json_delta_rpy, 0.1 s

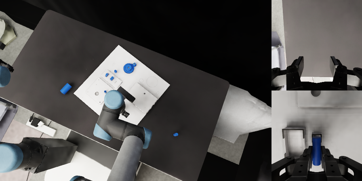R 388 -90 53, 0 0 -100, -29 -96 0, 14. L 350 480 185, 0 0 -100, 0 -100 0, 44. Camera 269 -231 1130, 22 9 -97, 39 -92 0

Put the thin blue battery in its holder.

{"right": {"position": {"x": 0.1, "y": -0.1, "z": -0.9}, "grip": 0.00}}
